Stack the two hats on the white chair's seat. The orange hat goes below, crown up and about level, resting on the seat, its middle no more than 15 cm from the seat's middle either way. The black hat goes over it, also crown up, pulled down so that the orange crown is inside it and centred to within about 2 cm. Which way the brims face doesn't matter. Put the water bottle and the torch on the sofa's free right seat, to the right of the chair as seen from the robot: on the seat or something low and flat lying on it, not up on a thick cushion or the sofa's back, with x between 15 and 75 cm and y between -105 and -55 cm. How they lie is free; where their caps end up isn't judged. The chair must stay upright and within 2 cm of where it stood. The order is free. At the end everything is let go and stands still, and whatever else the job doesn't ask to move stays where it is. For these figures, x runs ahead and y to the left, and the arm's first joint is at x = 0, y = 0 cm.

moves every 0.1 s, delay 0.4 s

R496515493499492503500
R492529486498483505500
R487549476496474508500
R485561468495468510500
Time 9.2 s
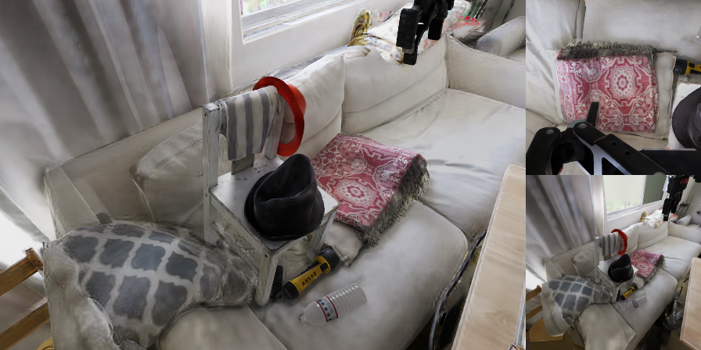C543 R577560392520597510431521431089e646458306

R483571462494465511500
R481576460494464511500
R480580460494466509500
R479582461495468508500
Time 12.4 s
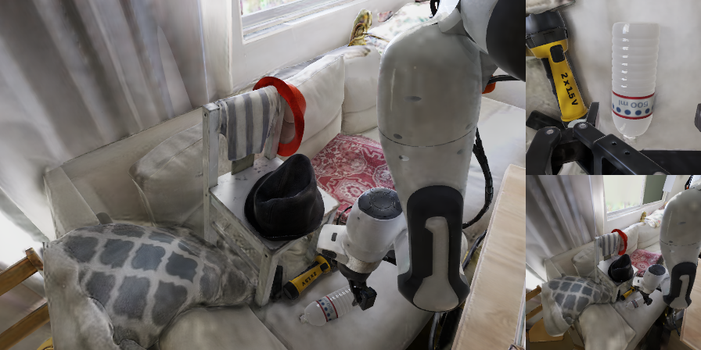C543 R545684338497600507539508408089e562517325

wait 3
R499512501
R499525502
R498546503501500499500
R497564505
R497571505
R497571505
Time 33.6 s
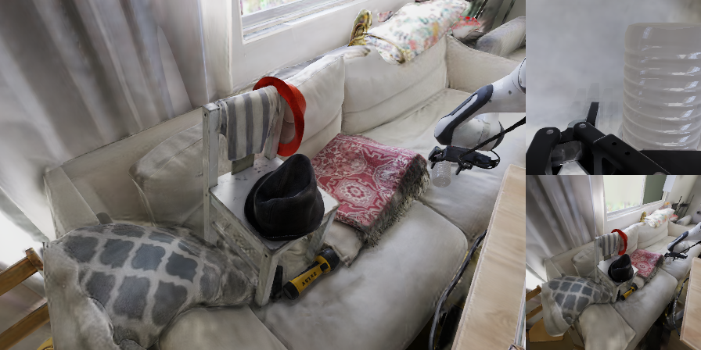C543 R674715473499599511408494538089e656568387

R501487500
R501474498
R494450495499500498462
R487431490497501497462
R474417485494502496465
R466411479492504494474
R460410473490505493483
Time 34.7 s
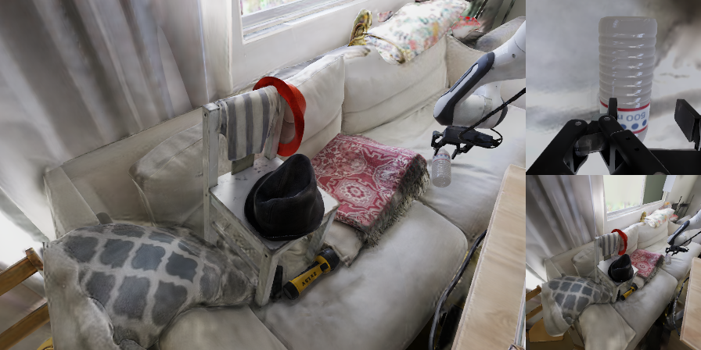C543 R666689474503600508407500538051e648539393

R446436454493505495500
R443443451494505496500
R442448450495504496500
R441452449496503496500
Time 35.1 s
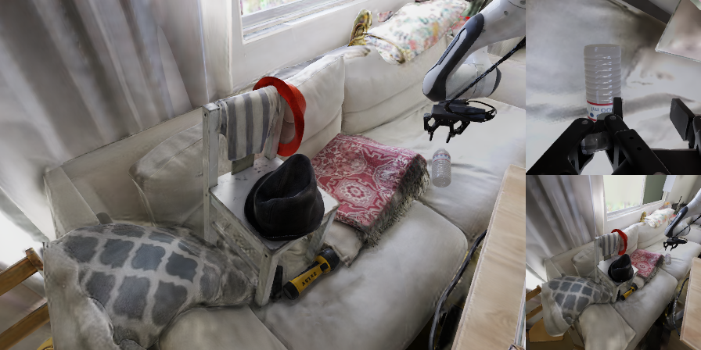C543 R652669469509600500409508540051e635519391

R440455449497502496500
R440458449498502497500
R439461450498502497500
R440463450498501497500
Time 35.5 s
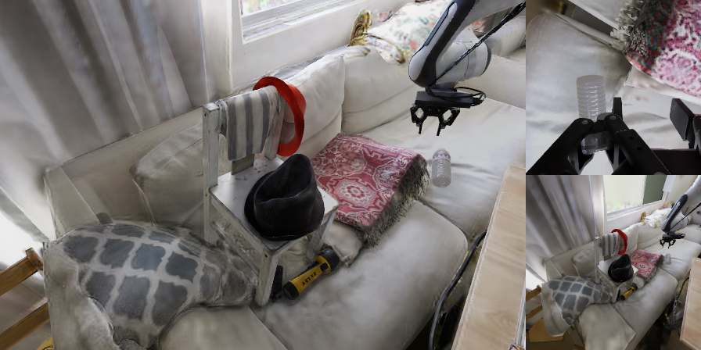C543 R633653457511599494410513543051e622501382

R440464451499501497500
R441465453499500497500
R441465454500500496500
R441465455500500496500
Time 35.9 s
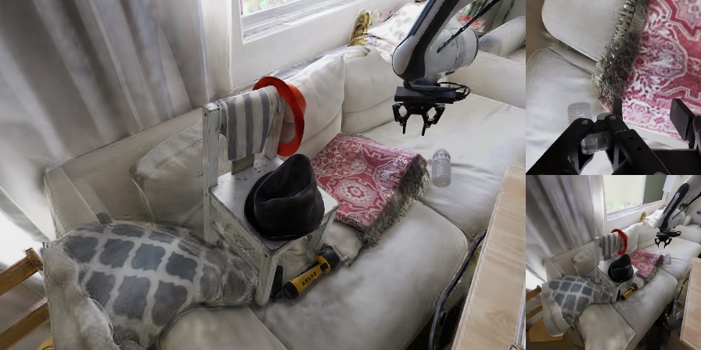C543 R612642442512599491411514544051e613489371

R440465456500501497500
R439466457500501497500
R439466458501500497500
R438467458501500497500
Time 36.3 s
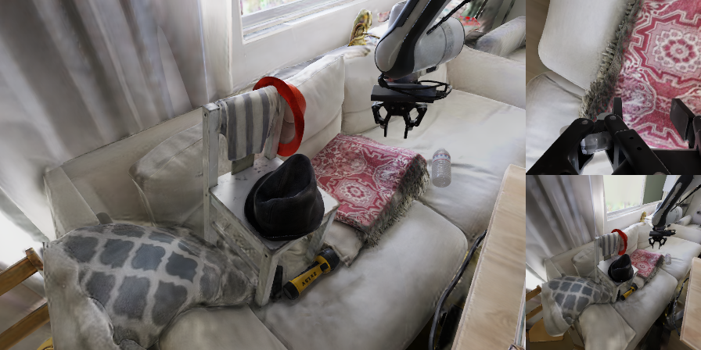C543 R591633427512599489411516543051e608481360

R438467459501500497500
R437468460501501497500
R437468462502501496500
R435468465502501496500
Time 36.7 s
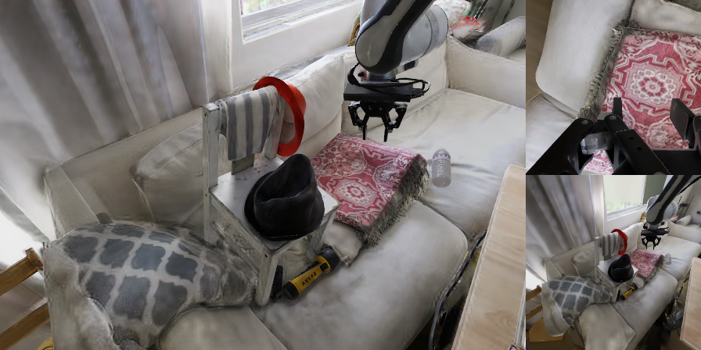C543 R571624413513598488411517543051e605475349

R433468466502501496500
R432469467502501496500
R431469468502501496500
R436472472502501496500
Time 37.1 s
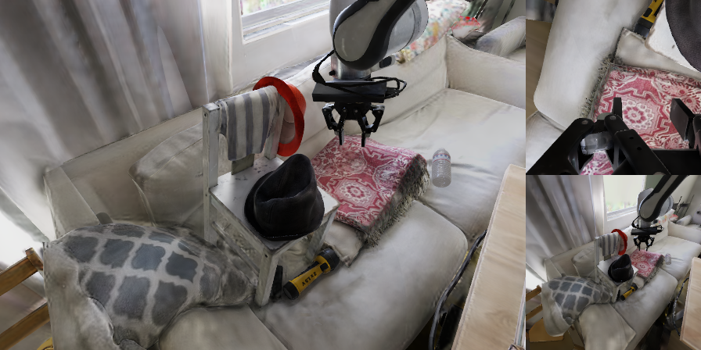C543 R551615397513598486411518543051e604471341

R440476477503501497500
R459486491503501497500
R475496502503502497500
R488503511503502496500
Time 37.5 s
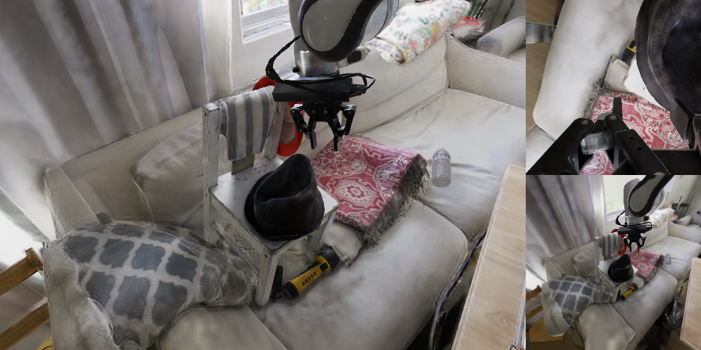C543 R529604381514598485411519542051e601471335

R493506515502502497500
R493505515503501497500
R493504514503501497500
R493503513503501497500
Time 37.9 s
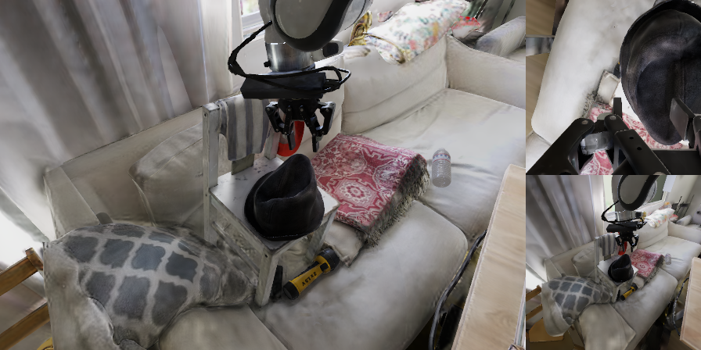C543 R521600375514598486411519542051e599471333

R494501509
R496500506
R498499502
R500498500
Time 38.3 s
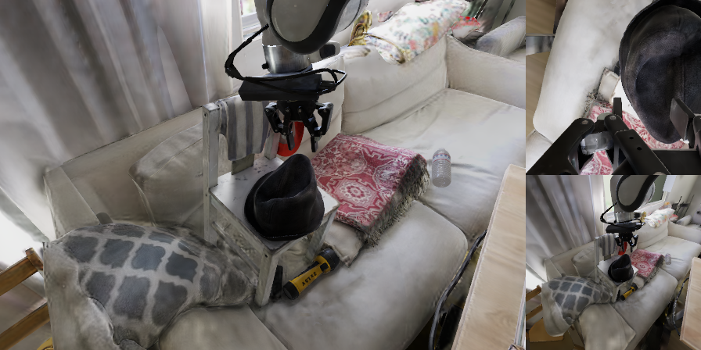C543 R520601376516598486412520543051e598472334

R501498499
R501498498
R501498498
R502498498
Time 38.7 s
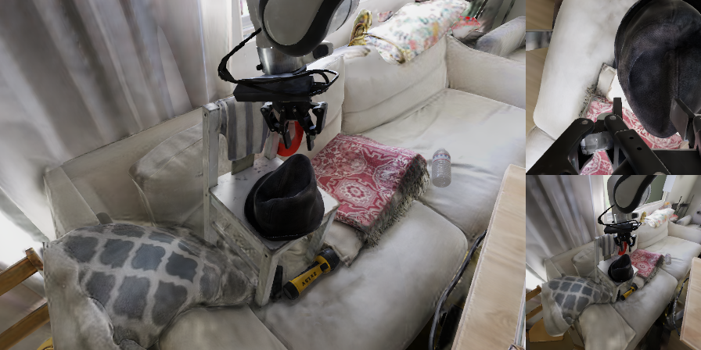C543 R519601379517598488413521544051e596474335

R502498498
R502498498
R502498498
R502498498
R505512497
R509526495499500501500
R514550493
R516570492498500502500
R514577491
R510576491
R504561493498499502500
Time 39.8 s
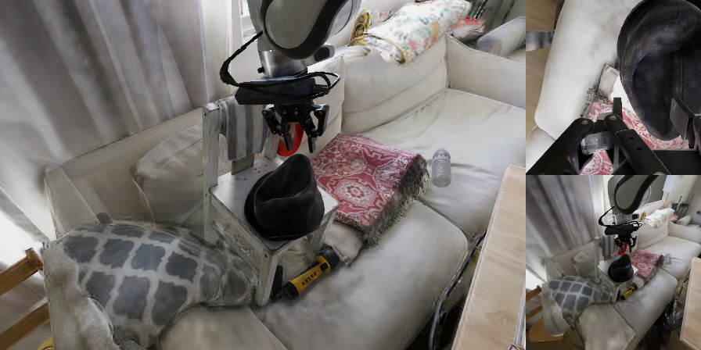C543 R521605377518598487413522544051e595475335

R500546495498499503500
R497528497499500503500
R495516499499500504500
R495508500499500504460
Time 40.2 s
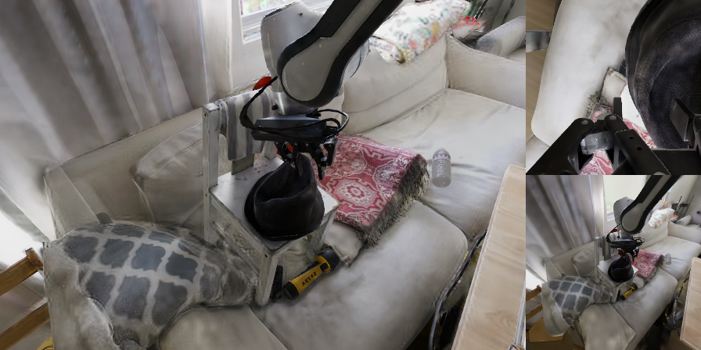C543 R526623375519597487413523544051e591479338

R495506500499500503460
R495506500498500503460
R496506500498500503463
R496506500499500503472
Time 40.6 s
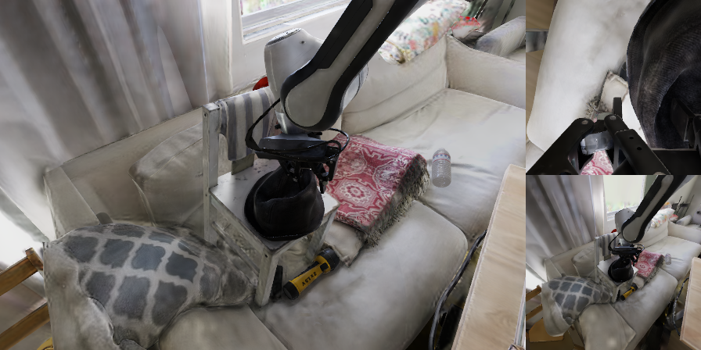C543 R527631374519597487413523543049e587483339

R498505501500500502481
R500504500500500500490
R500504500500500500490
R500504500500500500491
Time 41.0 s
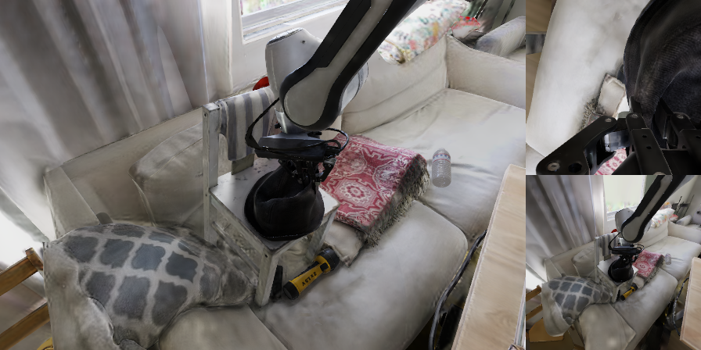C543 R526631374517598486412521543011e587483339

R499504500
R499504500
R499504500
R499504500
R499504500
R499504500
R499504500
R499504500
R499504500
R499504500
R499504500
R499504500
R499504500
R499504500
R499504500
R499504500
R499504500
R503490499
R506477499
R523467480500503498491
R540459461499506495491
R556457441499509492491
R564457428499511491491
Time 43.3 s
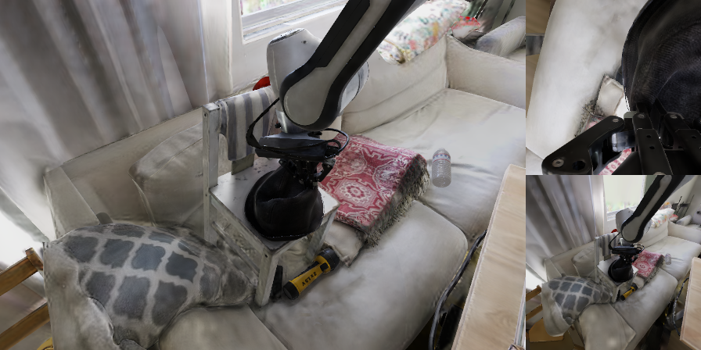C543 R526631374516598485412521543010e588482339

R568460422499512491491
R570463421499512491491
R571472422500513490491
R570480423500514489491
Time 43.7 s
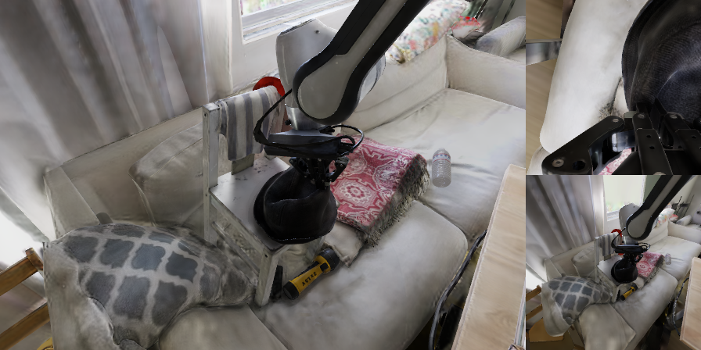C543 R535623363520596483416526547010e595475334

R563506430500515488491
R555528438501515487491
R536555460501514488491
R519575479502512488491
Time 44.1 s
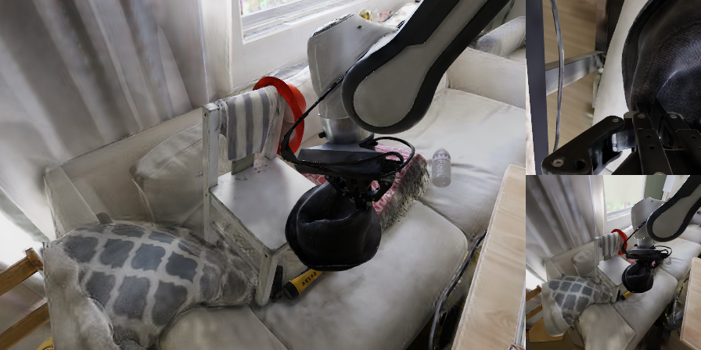C543 R551618343526594479423533554010e605467326

R503590496502510489491
R493599506502509489491
R485604510501508489491
R481606512501507489491
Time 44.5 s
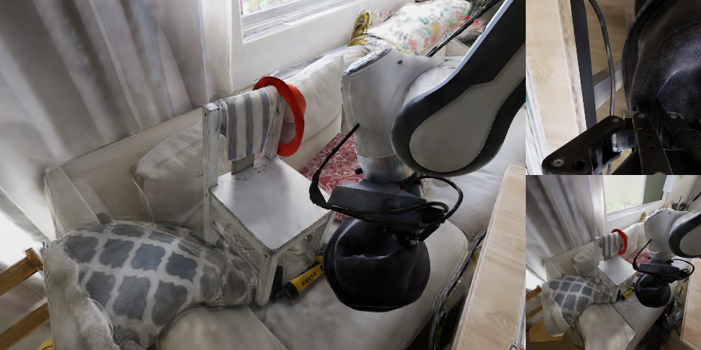C543 R566625326533591475434541563010e605466323

R481601512501506491491
R483596512501505492491
R487583508501504494491
R490572506502503496491
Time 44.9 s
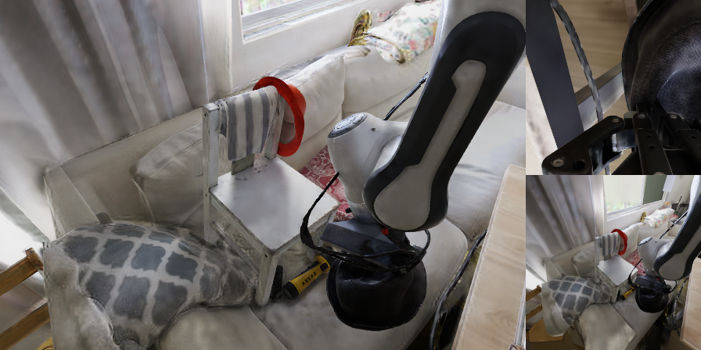C543 R567649326539588473443546568010e584483329

R491554504502502498491
R492540503
R492523503
R492511502
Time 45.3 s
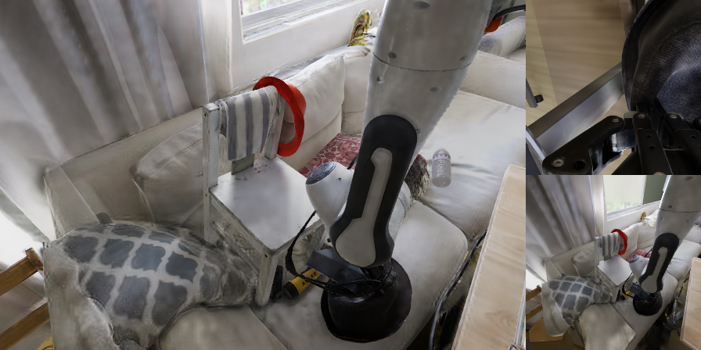C543 R564675328544585471449550570010e568506334

R493504502
R493504502
R493504502501502500531
R493504502501502500531
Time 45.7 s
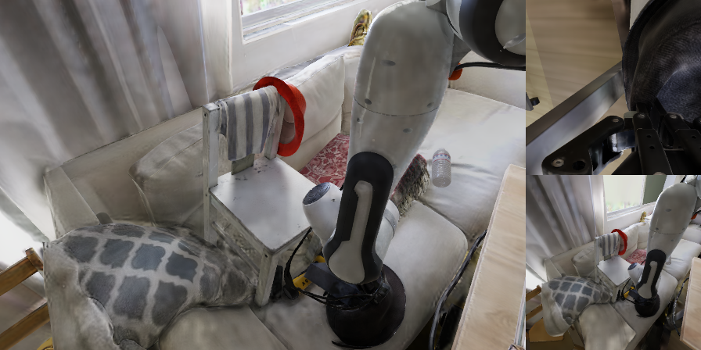C543 R564686329544585472449550570010e564518335

R493504502501502500528
R498503501501501499520
R502501500500500499511
R503499499
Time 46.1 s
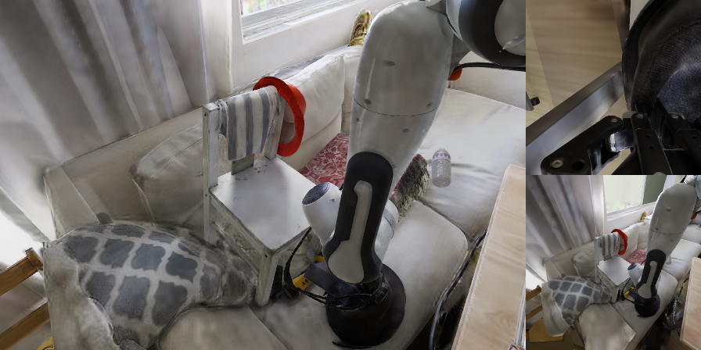C543 R563687329544585472450549571021e564518335

R503498499
R502497500
R501497500
R501497500
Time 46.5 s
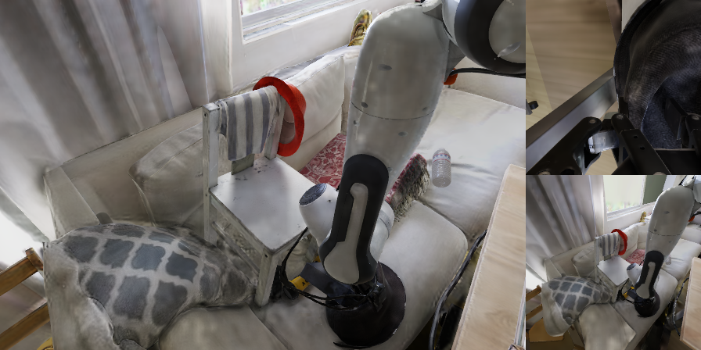C543 R562688329544585472451549572041e564520335

R501497500
R501497500
R500497500
R500497500
R500497501
R500497501
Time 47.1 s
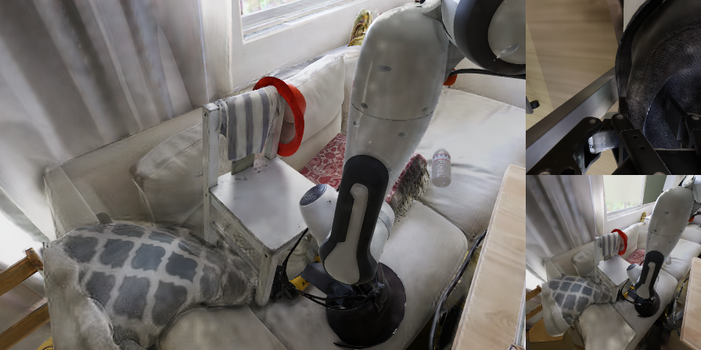C543 R562688329544585471451549572041e564520335

R500497501
R500498501
R501498501
R502499501
R502499501
R502500500
R502500500
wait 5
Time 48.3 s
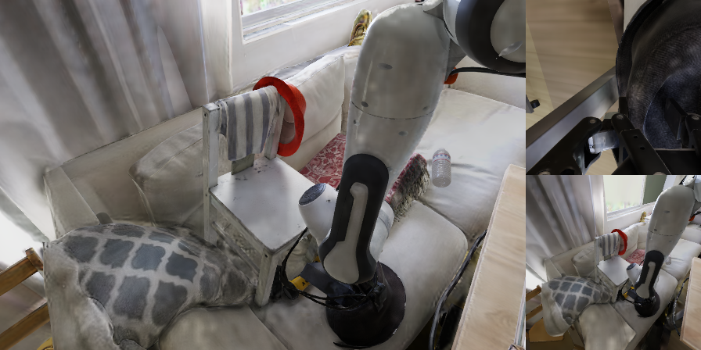C543 R562687329544585472451550572041e564519335

hold
R493488504
R487476508
R479454518499496505479
R474437526498492510479
R476428531497486518483
R481426533495482523492
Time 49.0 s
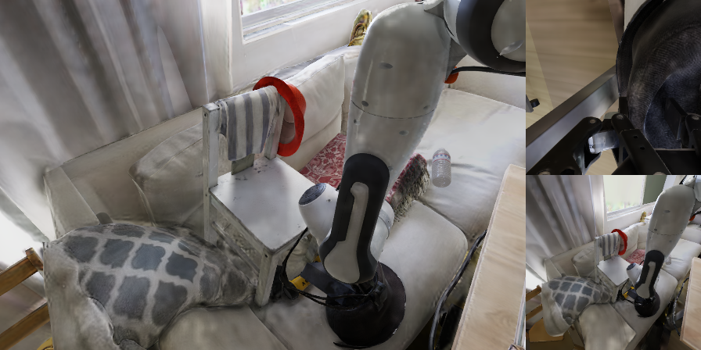C543 R561687330544585472450549571041e565518335

R487428537495478527500
R490430540495476528500
R492431546496474528500
R492430550496473527500
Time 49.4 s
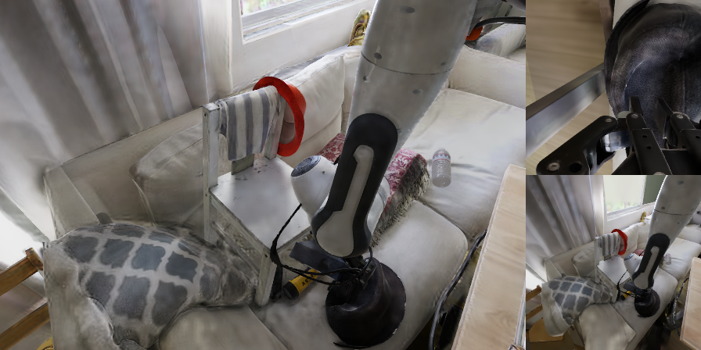C543 R553672338537589475438544565020e570505336

R492430556498471525500
R491431560499471524500
R491432562501470523500
R492434562501469522500
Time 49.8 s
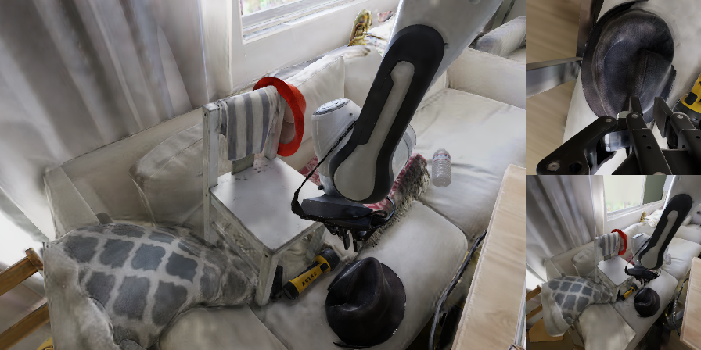C543 R548652351518596477415527544020e585487342

R493435562501469521500
R492436562500469520500
R488436563501469521500
R484437565501469522500
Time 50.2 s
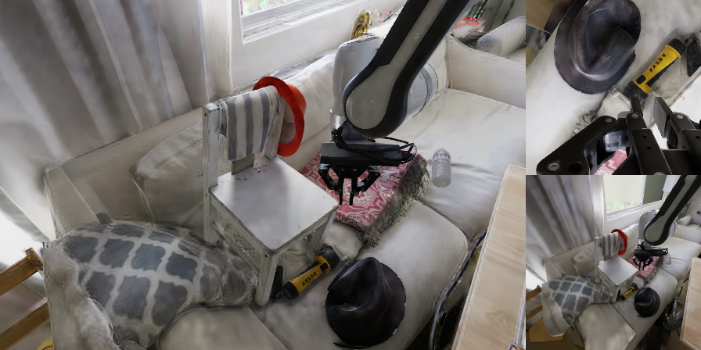C543 R546632370501598479401504515020e603475346

R483440563502470523500
R482443562503470524500
R482448558505471525500
R482450556506472526500
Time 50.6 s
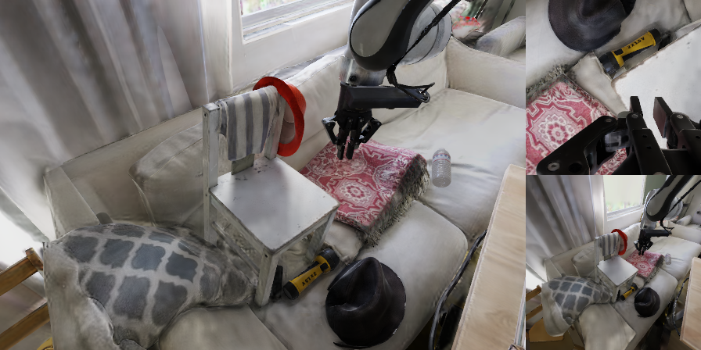C543 R546614389489597480403486482020e615468345

R482454552507473527500
R482456550508473528500
R483460547509474529500
R483463545510476530500
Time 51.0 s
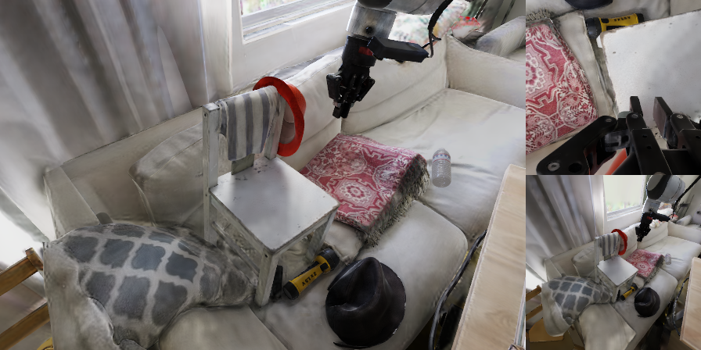C543 R544597407475595480419468452020e622466345

R483468543510477531500
R483471541511478532500
R483477538510480531500
R484480535510482530500
